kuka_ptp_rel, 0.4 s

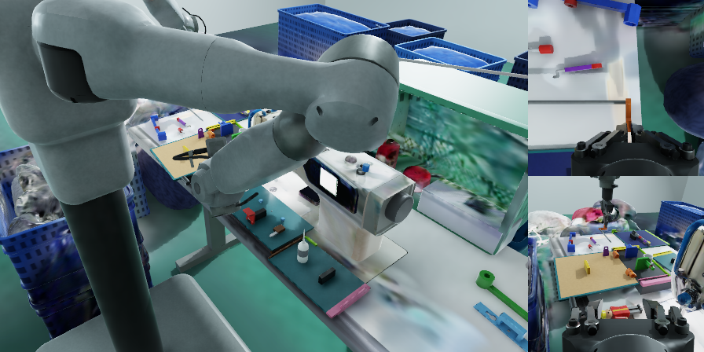R joints 25 32 -122 127 46 18 28, 306 -9 146, 44 78 -45, 89 -43 11, 58. L joints 147 61 -14 -41 39 -31 -42, 533 575 52, 2 1 -100, 6 100 1, 7. Camera -124 -763 711, 50 65 -58, 80 -61 0

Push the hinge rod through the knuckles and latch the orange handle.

R: PTP_REL {A1 -5.41, A2 6.82, A3 4.28, A4 -2.11, A5 -0.34, A6 -1.16, A7 6.71}
R: GRIP(57.8)
L: PTP_REL {A1 -10.91, A2 -3.28, A3 -0.13, A4 -21.38, A5 -1.43, A6 20.13, A7 8.55}
L: GRIP(0.0)
